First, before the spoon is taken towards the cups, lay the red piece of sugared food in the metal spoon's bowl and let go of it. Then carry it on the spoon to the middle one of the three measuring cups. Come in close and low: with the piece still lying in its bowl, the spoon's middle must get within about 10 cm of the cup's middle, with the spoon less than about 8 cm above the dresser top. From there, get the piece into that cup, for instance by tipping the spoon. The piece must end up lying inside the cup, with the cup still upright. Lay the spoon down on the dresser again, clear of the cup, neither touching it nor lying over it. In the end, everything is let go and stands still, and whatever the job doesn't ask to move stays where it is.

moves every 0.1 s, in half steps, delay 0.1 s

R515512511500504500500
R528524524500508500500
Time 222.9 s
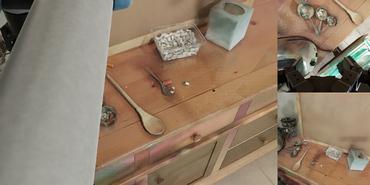C550 R452604356501600498595498469085

R557550549500516500500
R582574570500522500500
R604594587500530500500
R620608600500534500500
R630616605500536500500
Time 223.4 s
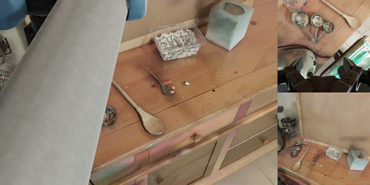C550 R460611364501600499592498461085

R634620607500536500500
R635622608500536500500
R635624608500538503500
R635624608500538503500
R635624608500538503500
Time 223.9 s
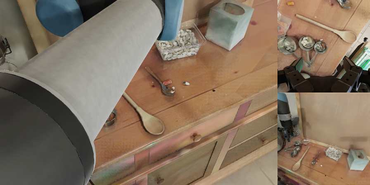C550 R480628381501600500583499445085

R635624608500538503500
R637622610500538500500
R632618608500536500500
R630616605500536500500
R609598589500530500500
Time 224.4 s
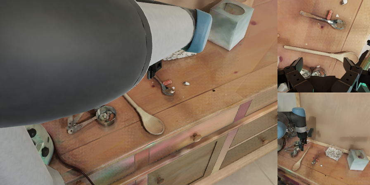C550 R500645398500600500571500430085

R589580572500526500500
R560556546500518500500
R537536526500510500500
R522520513
R509512505
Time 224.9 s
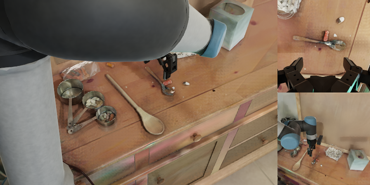C550 R512656408501600500562500422085

R506506500
R503504500
R502504499
hold
hold
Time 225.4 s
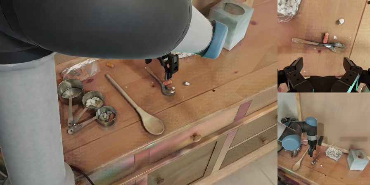C550 R513657409500600500562500421085

hold
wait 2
R514512507500510500460
R528526515500518500460
R546540524500530500460
R558552532501538502490
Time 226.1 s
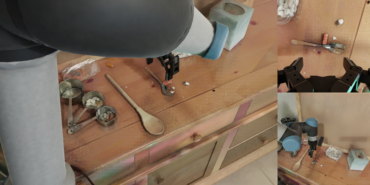C550 R514658409500600500559500419079

R557558531501536502460
R552564527501532502466
R538560520500522500478
R524558513500514500478
R515548508500508500488
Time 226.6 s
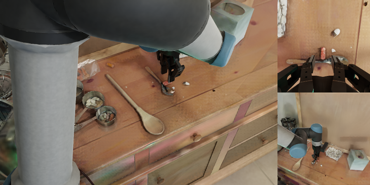C550 R522667413500600500545500411031

R508540504
R504528502
R501518502
R500512500
R500506500
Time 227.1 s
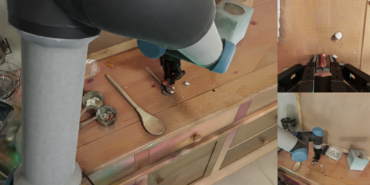C550 R523672414500600500543500410023

R499504498
hold
hold
hold
R499502498500500500477
R500500500500500500477
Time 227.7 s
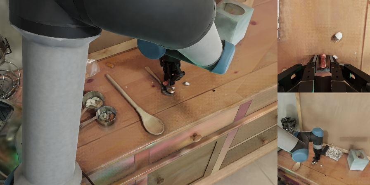C550 R523673414500600500543500410023

R500500500500500500477
hold
R501500502500500500489
R501500502500500500490
R501480502499508498490
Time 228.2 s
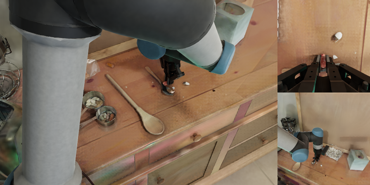C550 R523673414500600500542500409010

R500462500499516498490
R500452494498534494490
R499444490498548491490
R497452487497570487490
R496462483496586483490
R495474478495600481490
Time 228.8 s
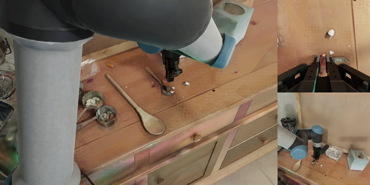C550 R523668412503600498524498403010

R494482474493610480490
R494488471493614480490
R493490470495616478490
R493492470495618478490
R493492470495618478490
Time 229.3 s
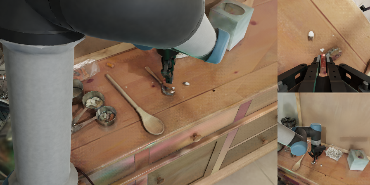C550 R523666408509599491468494406010

R494494474495610478490
R493496480495604481490
R493504482496582483490
R496512485497562487490
R497522490498544491490
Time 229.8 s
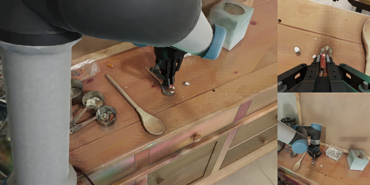C550 R522666404512598482422497437010

R498528494498530494490
R497524497499518496490
R496518498499510498490
R497510500
R497504500
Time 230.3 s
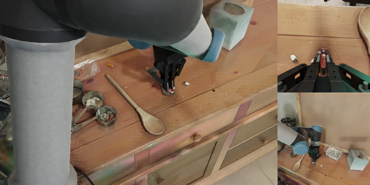C550 R522670403512597479413500451010

hold
hold
hold
hold
R498500501500500500514
R498500501500500500510
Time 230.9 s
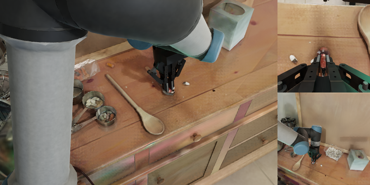C550 R522670403511597479413500451010

R498498501500500500510
R500498500500500500510
R496488508
R492478515499500498500
R483478533489500493500
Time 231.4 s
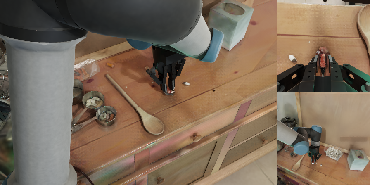C550 R521670403511597478413499451020

R474480550481500487500
R469490560472500482500
R466500565468500480500
R471514553473500483500
R478524539483500489500
